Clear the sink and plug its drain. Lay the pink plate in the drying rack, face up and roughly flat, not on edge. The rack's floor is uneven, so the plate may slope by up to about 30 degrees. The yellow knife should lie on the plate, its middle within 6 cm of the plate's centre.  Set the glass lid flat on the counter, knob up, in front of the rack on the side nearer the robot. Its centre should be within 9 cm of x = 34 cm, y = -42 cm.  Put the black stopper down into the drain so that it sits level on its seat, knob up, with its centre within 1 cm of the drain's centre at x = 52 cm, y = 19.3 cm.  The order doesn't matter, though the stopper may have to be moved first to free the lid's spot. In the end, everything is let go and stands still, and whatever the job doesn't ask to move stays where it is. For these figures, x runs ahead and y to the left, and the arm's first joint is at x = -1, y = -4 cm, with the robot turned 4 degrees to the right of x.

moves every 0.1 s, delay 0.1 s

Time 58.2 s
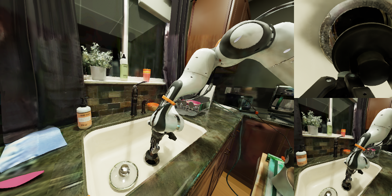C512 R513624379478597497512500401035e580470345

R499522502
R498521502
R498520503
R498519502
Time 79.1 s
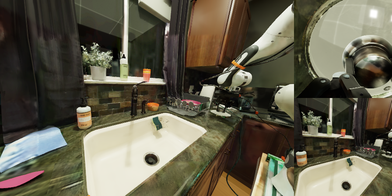C512 R664558435511599511427500568043e643431329

hold
R500506499
R500512499
R499518499
R498522500
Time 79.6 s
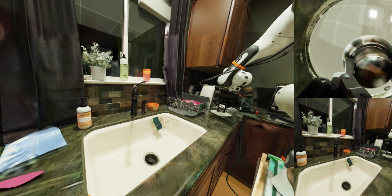C512 R664559435512599511427501568043e643431329

R497521501
R496520503502499503490
R496518504502499503490
R495517503502499502490
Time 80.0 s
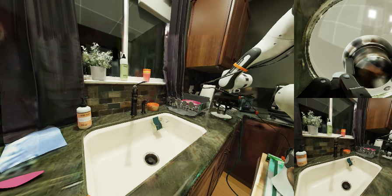C512 R665563434513599509427503568043e647432331

R495516503502499502490
R494516504502499502490
R494516504502500503490
R494514504502500503490
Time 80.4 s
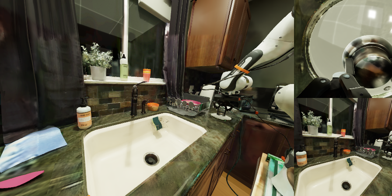C512 R665566434513599509427503568043e650433333

R495511504503499503490
R495508504503499502490
R495506504503499502490
R495506503502499502490
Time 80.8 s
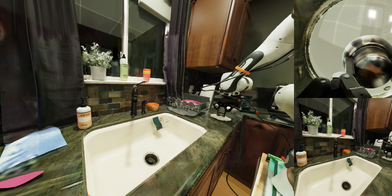C512 R665568434512599509427503568043e651433334

R494506503502499502490
R495506502
R497505501
R499503500
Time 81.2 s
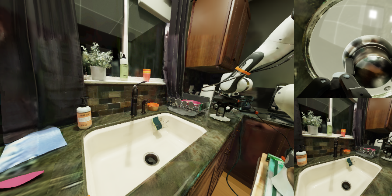C512 R664569435511599511427501568043e652434334

hold
hold
hold
R500499500500500500524
